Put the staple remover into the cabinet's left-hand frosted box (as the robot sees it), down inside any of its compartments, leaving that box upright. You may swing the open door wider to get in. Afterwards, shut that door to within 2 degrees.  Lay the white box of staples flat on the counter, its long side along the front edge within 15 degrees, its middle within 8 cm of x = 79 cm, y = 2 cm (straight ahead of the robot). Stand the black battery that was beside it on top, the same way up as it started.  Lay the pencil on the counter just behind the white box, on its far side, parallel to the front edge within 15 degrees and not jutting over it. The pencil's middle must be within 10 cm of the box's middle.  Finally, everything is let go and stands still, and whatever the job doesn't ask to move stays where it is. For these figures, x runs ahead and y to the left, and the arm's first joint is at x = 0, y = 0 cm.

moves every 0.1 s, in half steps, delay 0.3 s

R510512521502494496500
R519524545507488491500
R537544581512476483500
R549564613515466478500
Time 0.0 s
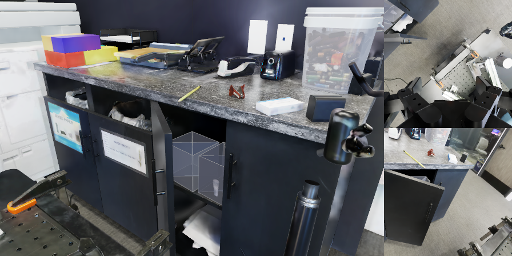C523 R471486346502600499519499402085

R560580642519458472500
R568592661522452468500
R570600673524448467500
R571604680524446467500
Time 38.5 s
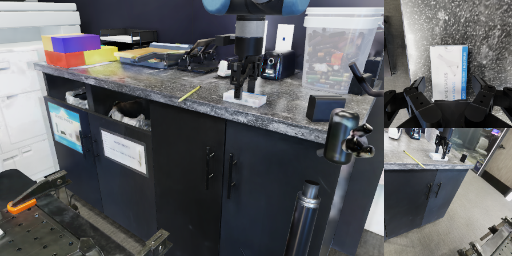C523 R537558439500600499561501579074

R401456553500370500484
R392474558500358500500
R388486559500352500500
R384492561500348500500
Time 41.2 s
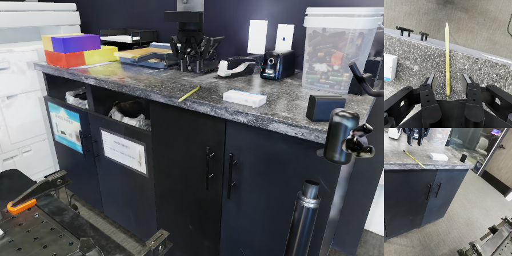C523 R498545460500600501408500538042

R503584494
R502562496
R502540498
R502524498
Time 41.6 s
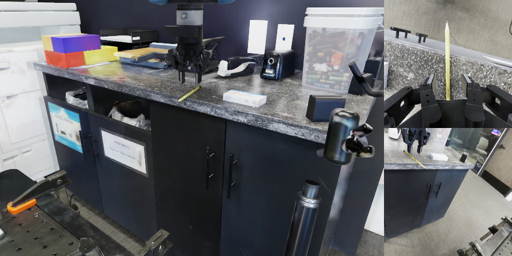C523 R498554459500600501408500538042

R502514498
R502508498498500500460
R502506498498500500460
R502504498500500500460
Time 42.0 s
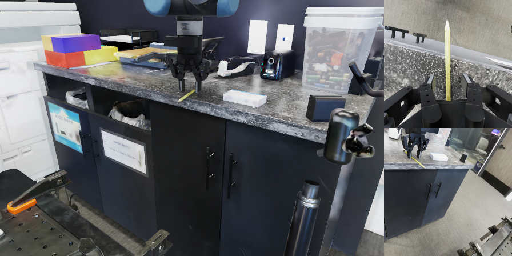C523 R498560459500600501408500538042

R502500498500500500460
R502498500500500500474
R500492498500500500488
R500492498500500500493
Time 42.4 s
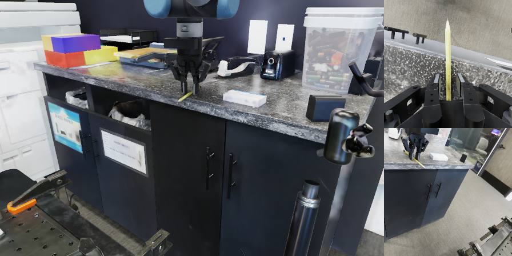C523 R498561459500600500408500538019

R500494498500500500493
R500494498500500500493
R500494498
R500494498
R500494498
R500494498
R500494498
R500494500
R500494500
R500496500
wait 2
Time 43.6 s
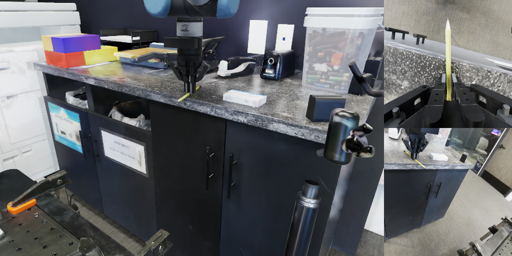C523 R498560458500600500408500538007

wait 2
R502472502
R502442502
R530422498500532500493
R559408495500562500493
R594426491500598500493
